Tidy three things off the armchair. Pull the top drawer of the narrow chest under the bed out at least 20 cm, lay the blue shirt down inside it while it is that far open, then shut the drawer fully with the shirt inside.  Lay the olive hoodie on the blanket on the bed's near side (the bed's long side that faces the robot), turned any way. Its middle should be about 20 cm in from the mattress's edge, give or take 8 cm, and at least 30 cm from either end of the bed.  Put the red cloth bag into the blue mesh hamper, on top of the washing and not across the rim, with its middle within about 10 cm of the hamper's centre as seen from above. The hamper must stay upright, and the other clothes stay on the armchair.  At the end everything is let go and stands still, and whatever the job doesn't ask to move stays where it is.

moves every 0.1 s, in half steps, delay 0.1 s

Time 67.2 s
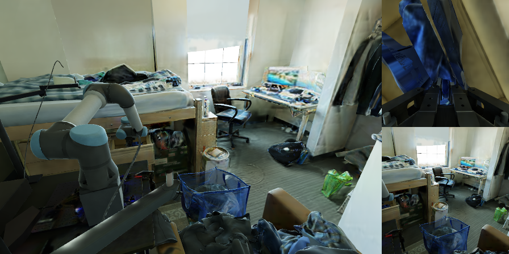C524 R369699591492597522485521403009

R500498500500498500540
R500498500500498500540
R500498500501500502540
R500498500501500502534
R501498502501500502520
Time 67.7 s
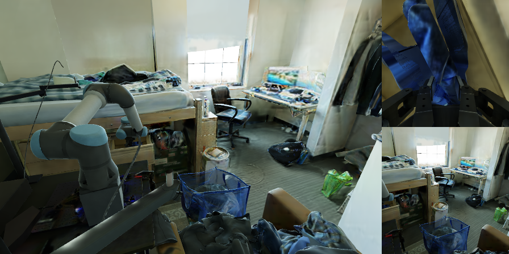C524 R369699591492597522485521403039

R501498502500500500505
R503496503
R503496503
R503496503
R501496504
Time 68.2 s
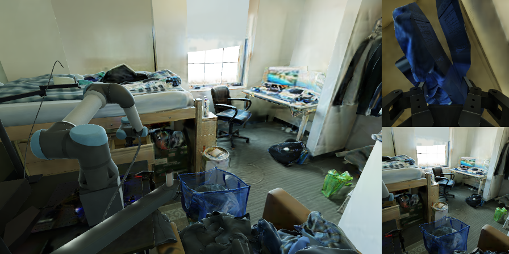C524 R369699591491597522485520403051

R501496504
R501496504
R501496502
R499498502
hold
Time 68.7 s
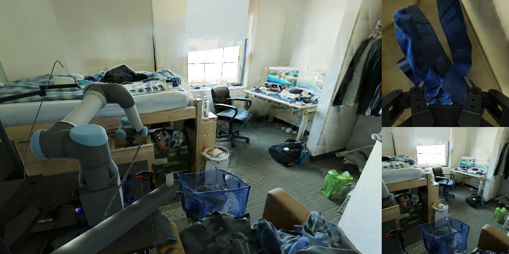C524 R370699591492597522485521403051

hold
hold
hold
hold
R501488496
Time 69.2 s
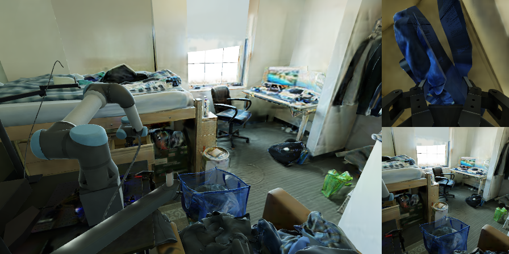C524 R370699592492597522485521403051

R503478495
R504466493
R503460491
R505456490
R507454489
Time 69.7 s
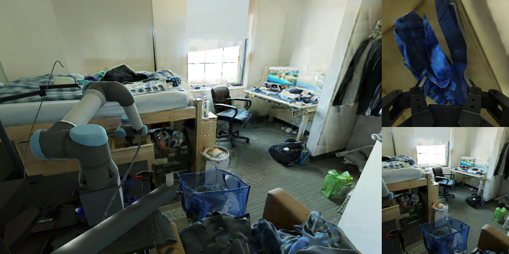C524 R370695591492597522485521403051

R507452489
R507460489
R507462488
R511462486500498500500
R512460486
